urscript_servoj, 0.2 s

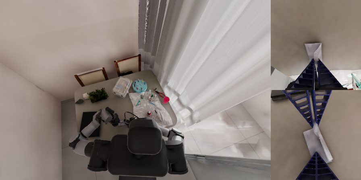R joints -31 -25 61 -97 -44 39 -112, 262 130 11, 13 76 -64, 99 -17 0, 0. L joints -14 54 -23 -119 62 80 -46, 269 191 52, 2 -26 -96, 100 9 0, 8. Camera 12 9 1239, 47 2 -88, 3 -100 -1
servoj([-0.5376, -0.4311, 1.0598, -1.6925, -0.7732, 0.6865, -1.9511]) # right
rq_move(255) # right
servoj([-0.2361, 0.9363, -0.4076, -2.0719, 1.0849, 1.4025, -0.7959]) # left
rq_move(234) # left

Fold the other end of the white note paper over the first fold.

servoj([-0.5369, -0.4461, 1.0536, -1.7027, -0.7738, 0.6917, -1.9472]) # right
servoj([-0.2330, 0.9348, -0.4152, -2.0725, 1.0745, 1.4026, -0.7996]) # left
rq_move(255) # left
